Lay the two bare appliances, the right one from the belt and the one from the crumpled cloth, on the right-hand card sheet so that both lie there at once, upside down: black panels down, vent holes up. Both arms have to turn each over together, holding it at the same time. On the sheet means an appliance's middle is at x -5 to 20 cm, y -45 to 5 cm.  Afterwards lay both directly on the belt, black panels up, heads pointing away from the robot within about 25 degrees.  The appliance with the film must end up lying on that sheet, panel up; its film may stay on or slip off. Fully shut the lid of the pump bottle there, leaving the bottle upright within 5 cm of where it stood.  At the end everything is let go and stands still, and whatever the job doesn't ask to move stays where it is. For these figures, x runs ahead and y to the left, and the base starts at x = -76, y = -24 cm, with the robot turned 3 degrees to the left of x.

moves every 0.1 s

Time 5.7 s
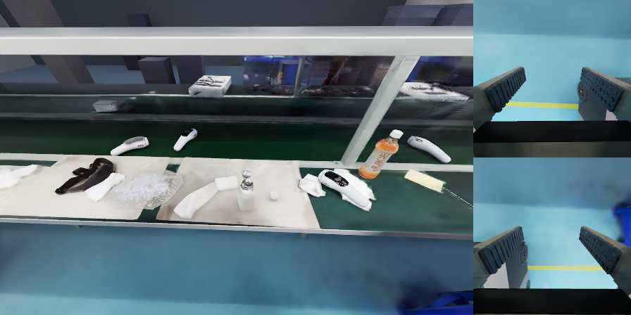C541 R610719250504597523600496499077e615621171 L390730235499596527600501500076e385617159 E500541

L495498502501501500500e497499499 B500500497
L482493509504505502500e487496498
L465486518508510504500e474492497
L452476528512514506500e463487497
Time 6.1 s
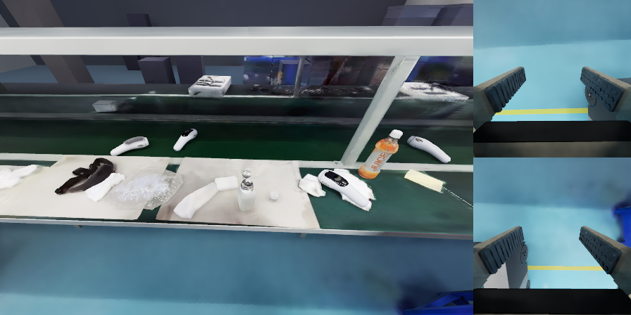C541 R610719250504597523600496499077e615621171 L379725241499593537599506489076e377614158 E500541

L445463540515519509500e454483498
L445449551518523510500e449478502
L453434561521526511500e446473506
L467420567523529513500e446469511
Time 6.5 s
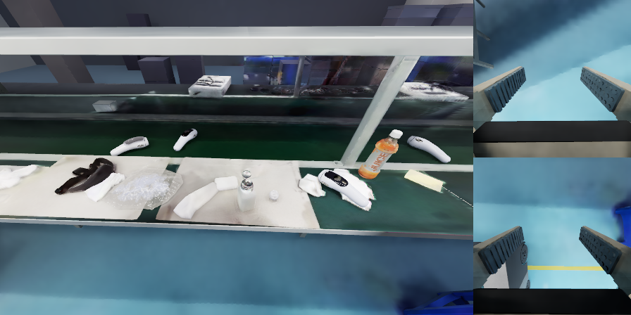C541 R610719250504597523600496500077e615621171 L358698266504577563586530458076e355604160 E500541

L485410569525531513500e448466517
L505404565526532512500e452465522
L523404557525532511500e459466525
L536410545524529509500e466469527
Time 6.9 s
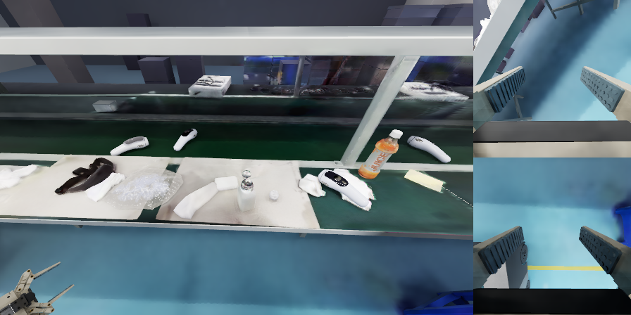C541 R610719250504597523600496499077e615621171 L363656294529550582552563443076e336589169 E500541

L543418533522526507500e472472527
L544430522519522505500e478476525
L534451512514516504500e486483519
L520473506508509502500e493491511
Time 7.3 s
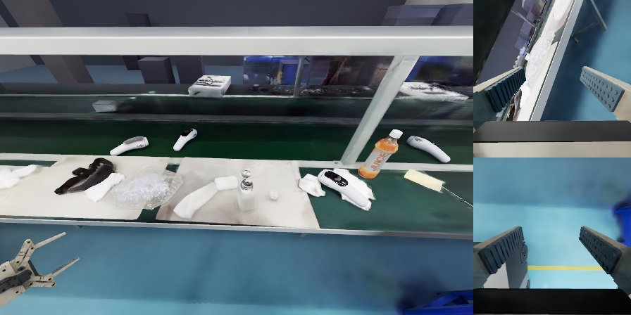C541 R610719250504597523600496499077e615621171 L379629302550532580531580449076e327580178 E500541

L507491502503503500500e498497504
hold
hold
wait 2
L498500501501501503500e498497502
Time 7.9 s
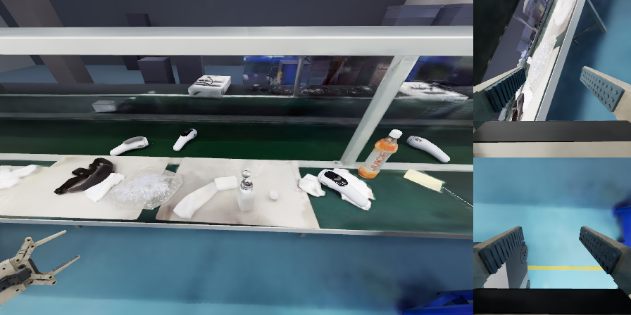C541 R610719250504597523600496500077e615621171 L380627303552530580530581450076e326579180 E500541

L492501504503504510500e495493507
L486501509507508518500e492488513
L481499515511511525500e490483520
L479495520515515532500e489479526
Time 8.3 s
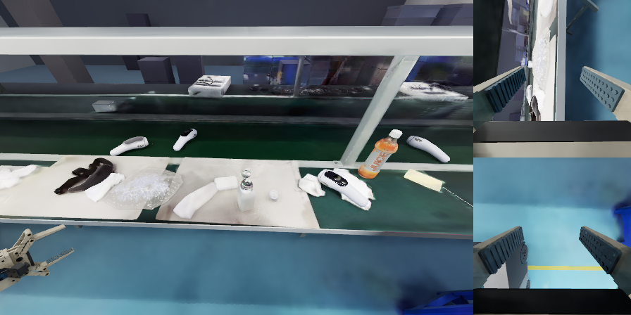C541 R610719250504597523600496500077e615621171 L373627308552536577494592461076e323573187 E500541

L480490526518520537500e490476533
L483484532520523540500e492475539
L489478537522526541500e495475544
L499473541523529541500e499476548
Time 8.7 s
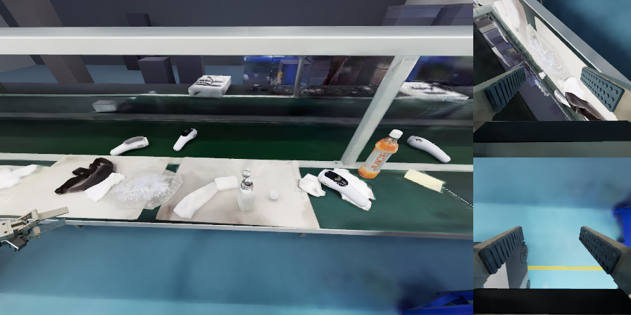C541 R610719250504597523600496500077e615621171 L367619323554545571432573506076e320562205 E500541

L509468544525530540500e504479551
L520467544525531538500e509483552
L529463544525531535500e515486553
L538466540524530530500e519491551
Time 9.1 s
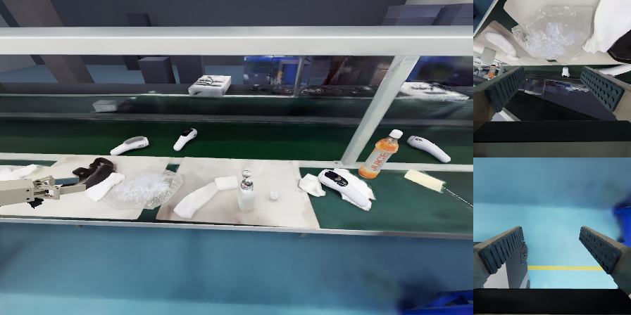C541 R610719250504597523600496500077e615621171 L377604342559552562423513562076e325555228 E500541

L543469535523528526500e523495548
L546473530521526522500e525499544
L547477524518524518500e527502540
L544482518516520514500e526504534
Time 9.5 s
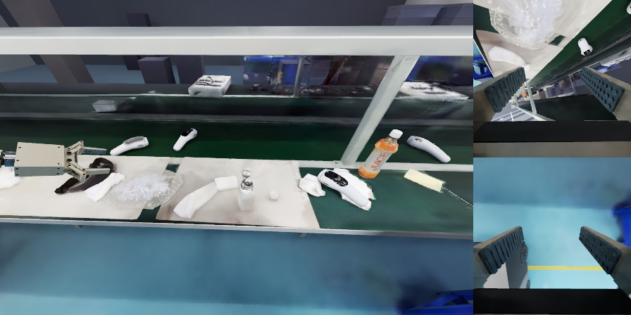C541 R610719250504597523600496499077e615621171 L396592354564553555455468584076e336554247 E500541

L538486513513516510500e523504527
L532491509509513507500e520504522
L524494506507510505500e516504515
L513497503504505502500e508503508
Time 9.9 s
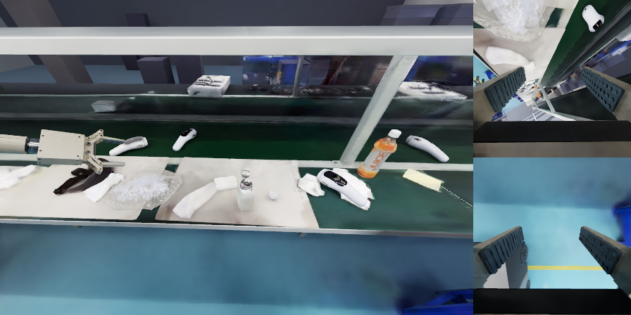C541 R610719250504597523600496499077e615621171 L408588358568553550474453585076e343556255 E500541

L504500501e502501502
hold
hold
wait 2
R503497502502501501500e504498497
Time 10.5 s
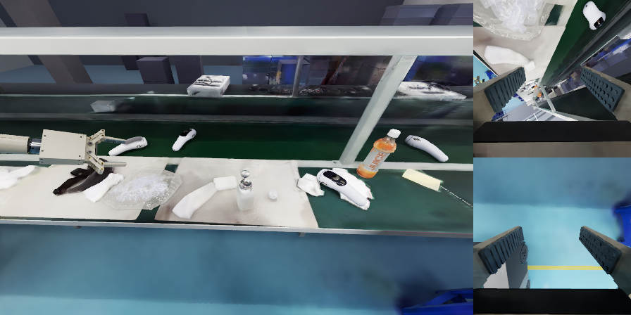C541 R610718251504597523600496499077e616621170 L409589358569553550475453584076e344556255 E500541

R509488507506503502500e514493490
R516476512511506504500e526486482
R516462515515507508500e536478476
R510448516517506512500e543469473
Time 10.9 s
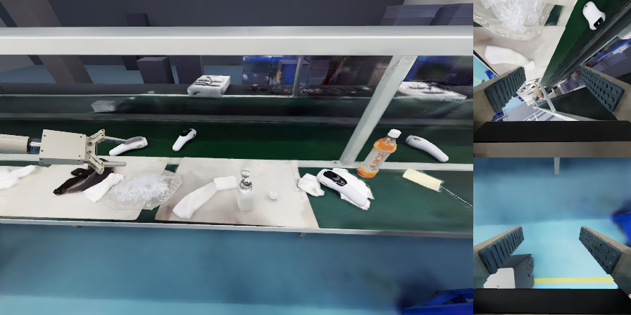C541 R615704258497590543599508490077e628613163 L409588358569553550475453584076e344556255 E500541

R499437515517505515500e547462475
R485429511515502519500e547457479
R472426506513499521500e545454485
R465427500509498522500e540455491
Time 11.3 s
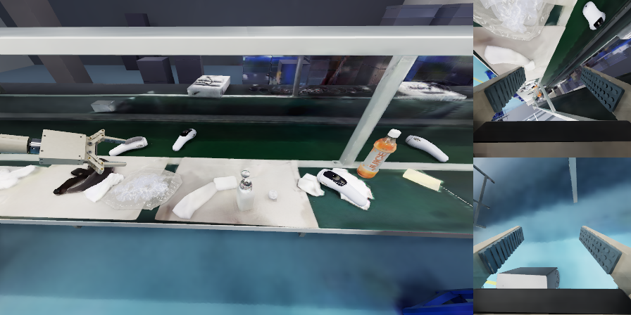C541 R606671263472573562591541493077e647595154 L409588358569553550475453584076e344556255 E500541

R462436494505497521500e532460496
R469450493503497516500e523469500
R481471494501497509500e513482501
R493491498500499503500e505494501
